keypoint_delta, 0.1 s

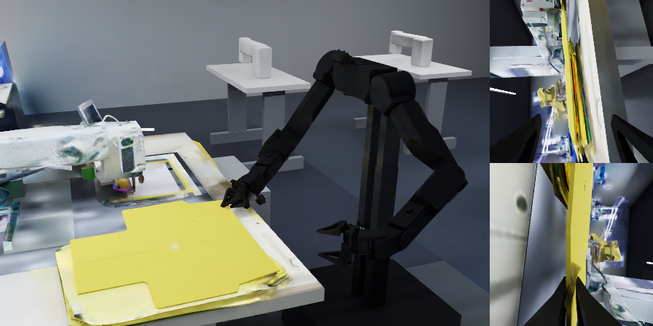R -70 766 1665, -63 23 -74, -16 -97 -16, 9. L 226 760 1396, -95 12 30, 11 99 -4, 73. Base. Camera 811, 0 34 94, 100 0 0

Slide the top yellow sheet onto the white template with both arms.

R522497512497489499500506502 L494505496499501501501492502 B500500500
